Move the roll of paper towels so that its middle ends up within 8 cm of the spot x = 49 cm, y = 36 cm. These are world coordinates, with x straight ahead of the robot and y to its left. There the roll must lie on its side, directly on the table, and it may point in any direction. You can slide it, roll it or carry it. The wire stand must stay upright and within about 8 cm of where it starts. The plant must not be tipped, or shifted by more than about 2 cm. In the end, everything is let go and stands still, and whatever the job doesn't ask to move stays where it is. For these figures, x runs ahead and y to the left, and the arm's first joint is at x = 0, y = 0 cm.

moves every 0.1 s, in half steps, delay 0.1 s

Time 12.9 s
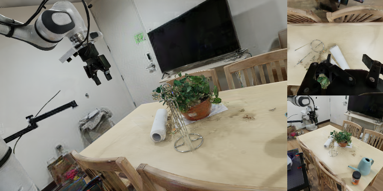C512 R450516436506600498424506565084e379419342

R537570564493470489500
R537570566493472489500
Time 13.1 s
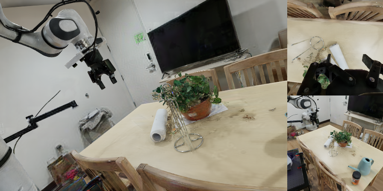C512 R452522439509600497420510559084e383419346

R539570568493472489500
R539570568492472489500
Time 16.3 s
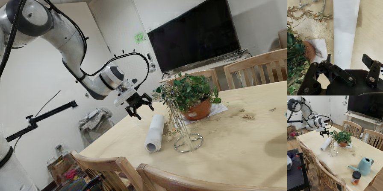C512 R474579470529596494406530519084e423444388

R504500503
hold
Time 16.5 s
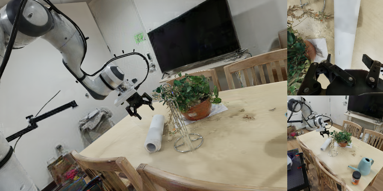C512 R475579471530595494407530519084e422444389

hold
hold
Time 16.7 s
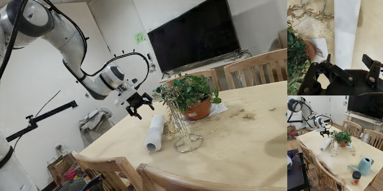C512 R475579471530595494407530520084e423444389

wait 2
R498514488
R495528475500502502500
R498548469
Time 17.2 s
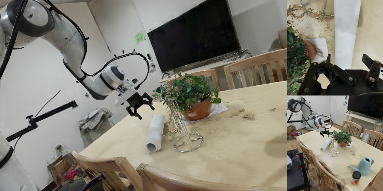C512 R475580471530595494407530520084e423444389

R503564468
R508570475
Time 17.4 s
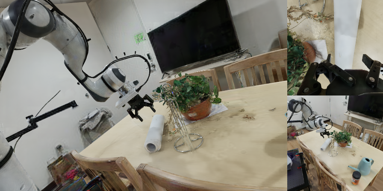C512 R476583469530595494407530520084e424446390

R509568481
R508552489
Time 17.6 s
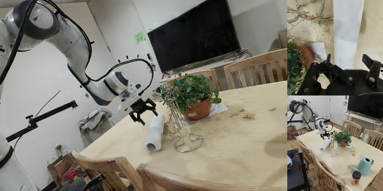C512 R477589467529595494407530520084e425448391

R508542497
R510532503
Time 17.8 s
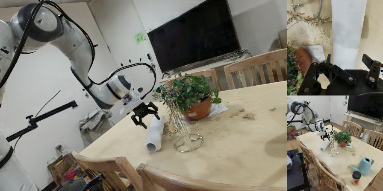C512 R477593465529596494407529520084e427450392

R512528504
R510526503
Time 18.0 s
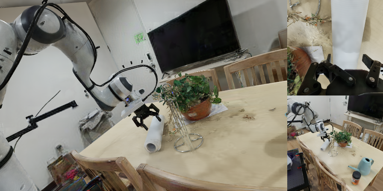C512 R478596465529596494407529520084e427452393

R508520503
R506518503
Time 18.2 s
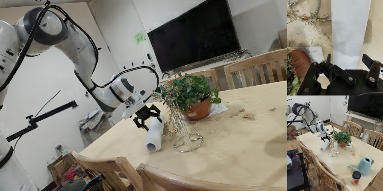C512 R478597465529596494407529520084e428453394

R506516503
R506516501
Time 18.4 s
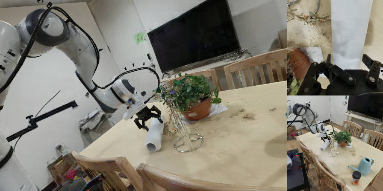C512 R479599465529596494407529520084e428454394

R506518501
R506514501
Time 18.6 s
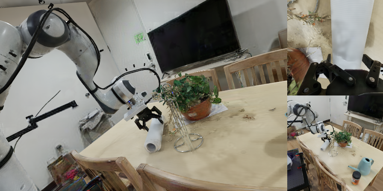C512 R479600465529596494407529520084e429455395

R504510503
R502504502
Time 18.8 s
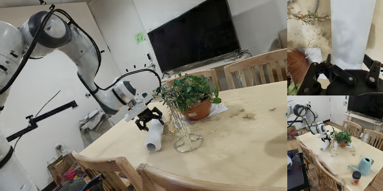C512 R479601465529596494407529520084e429456395

hold
hold
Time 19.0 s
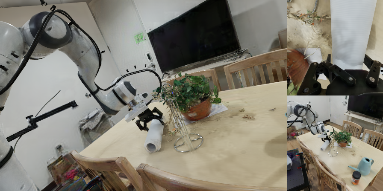C512 R480602465529596494407529520084e429456395

R502500500500500498460
R502500500500500500460
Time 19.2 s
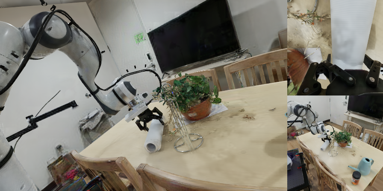C512 R480601465529596494407530520083e429456395

R500500500500500500460
R500500500500500500460
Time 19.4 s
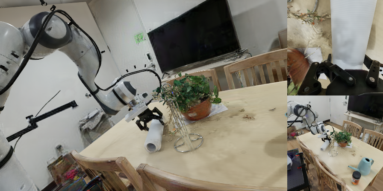C512 R480601465529595494407530520082e429456396

R500500500500500500460
hold
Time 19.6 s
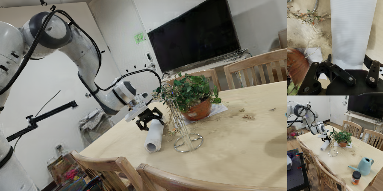C512 R480601465529595494407530520082e429456396

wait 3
R494480501
R488460502
R473416504
R461374505
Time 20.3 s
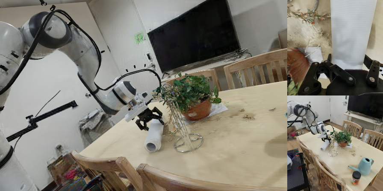C512 R480600467530595495407530520082e429455395

R460388494
R466416481493502503490
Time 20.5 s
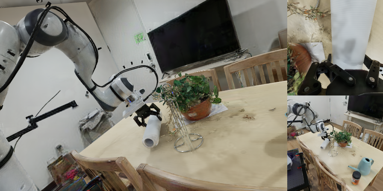C512 R479593470531595496407531521082e427452394

R474454470493500505490
R480480469493500505490
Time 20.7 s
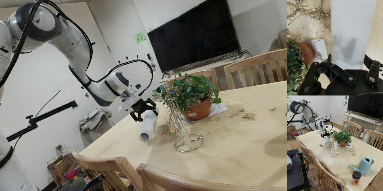C512 R477587470532595496408532521082e425448392

R482492471493500507490
R484492473493500505490
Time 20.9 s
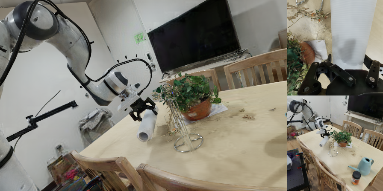C512 R477587469531595495408532521082e424447391

R489488480495498503490
R492484489
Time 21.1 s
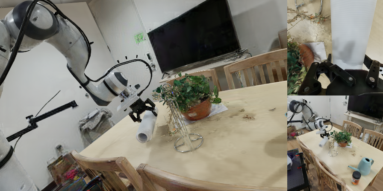C512 R476587468530595494407531521082e424447391

R495488493
R498492498
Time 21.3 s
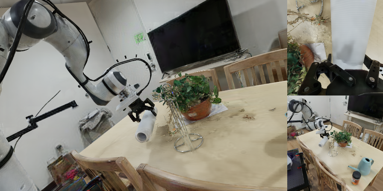C512 R475586467530595493407531520082e423446390

hold
R502504502
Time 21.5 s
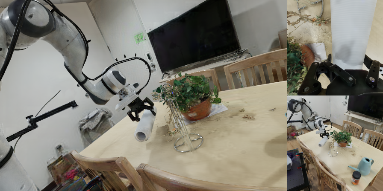C512 R475585466530595493407530520082e423445389

R502506502
R501506504
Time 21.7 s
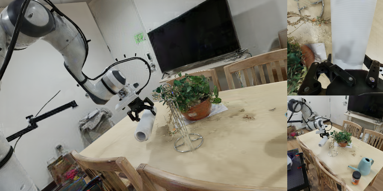C512 R475585466530595493407530520082e423445389

R501504504
R501504504
R501504504
R501504504
R501504504
R479504519
R456502536
R434500551500494500490
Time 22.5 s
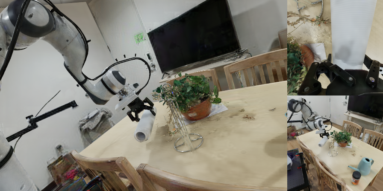C512 R473585467529595493407530519082e423445390

R423498560500490500490
R422496562500490498490
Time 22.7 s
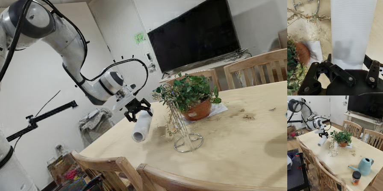C512 R468585470529596495406529516082e422445390

R425500560500490498490
R429504559500490498490
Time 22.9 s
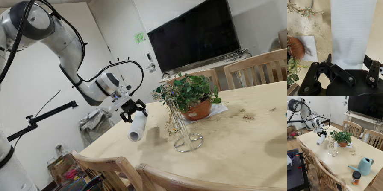C512 R461584475528596496405529512082e420445392

R429506560501488496490
R451506546499492496490
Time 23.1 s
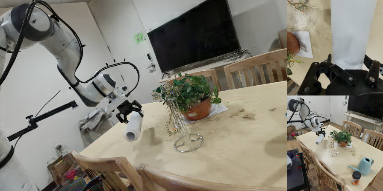C512 R455584479528596497404528509082e418445393

R455524544499492496490
R462540541499492496490
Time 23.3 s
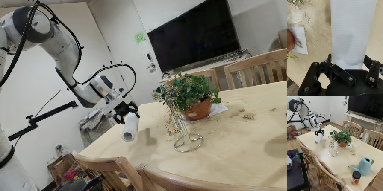C512 R450585482528596498404528505082e416446395

R464552541501492496490
R475546537501492494490
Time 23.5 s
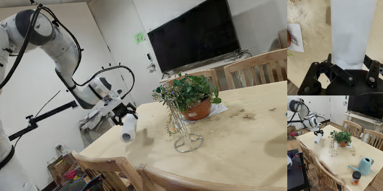C512 R446587484527596498404527503082e416448397

R486546530503496494490
R496542526503498492490
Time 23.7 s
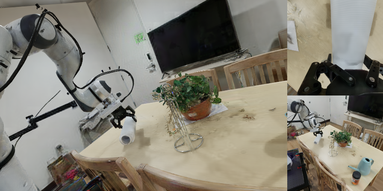C512 R443591485527596498404527500082e416450399

R505540523505500493490
R507536523505502493490
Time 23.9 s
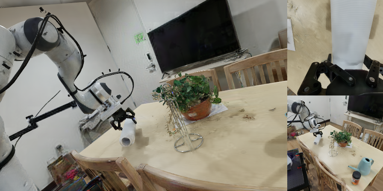C512 R442594486527596498404527499082e416452401

R507532521505502495490
R507524521505500495490
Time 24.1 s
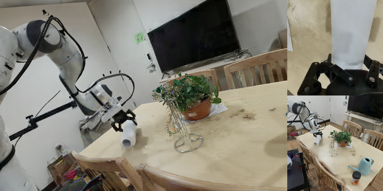C512 R442596486527596498404527500082e416454402

R509522520505500493490
R510520518505500493490
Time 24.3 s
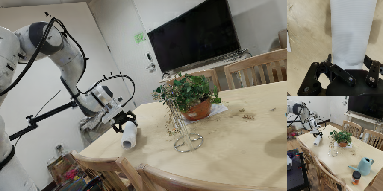C512 R442598487527596498404527500082e416455403

R510522516505500493490
R508522515505500493490
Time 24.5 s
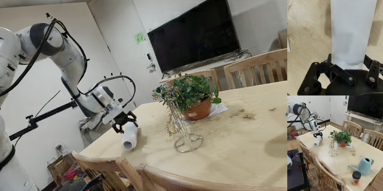C512 R442599487527596498404527500082e416456404

R508518515505500493490
R508512515505500493490
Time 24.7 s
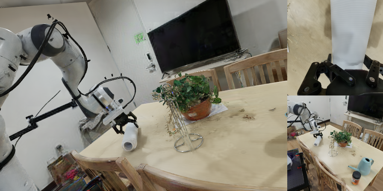C512 R442600487527596498404527500082e416457404

R508506515505502493490
R508506515505502495490
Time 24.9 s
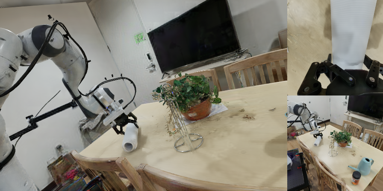C512 R442601487527596498404527500082e416457404

R508506513505500495490
R507506511503500494490
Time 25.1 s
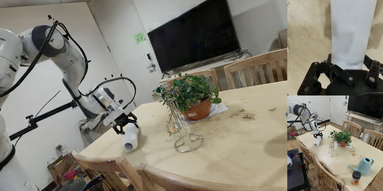C512 R442601488528596498404528500082e416458405

R505504509
R501502504
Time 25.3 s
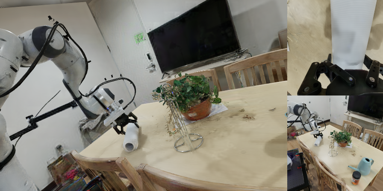C512 R443601488529596499404529500082e416458405

hold
hold
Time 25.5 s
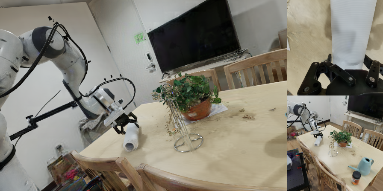C512 R443601489530595500405530500082e415458406

hold
hold
R500502498500500500514
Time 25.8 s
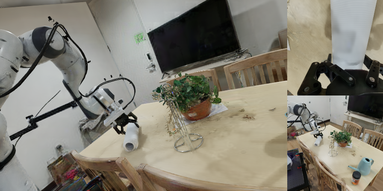C512 R443601489530595500405530500082e415458406

hold
hold
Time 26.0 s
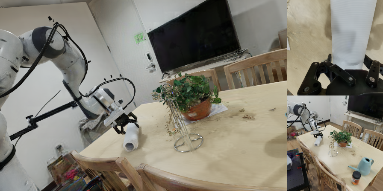C512 R443601489530595500405530500083e415458406

hold
hold
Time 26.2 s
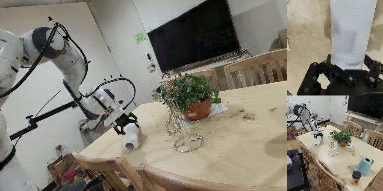C512 R443602489530595499405530501085e415459406

R500496502
R500494502
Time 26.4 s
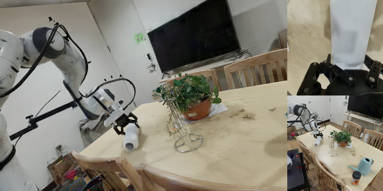C512 R443602489530595499405530501085e415459406

R500496502
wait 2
R494482499
R488466498
R480436497
R471410494
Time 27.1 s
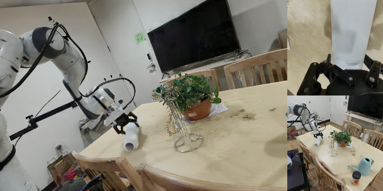C512 R443601490530595501405530501085e415458405

R462380484
R453360475493502503500
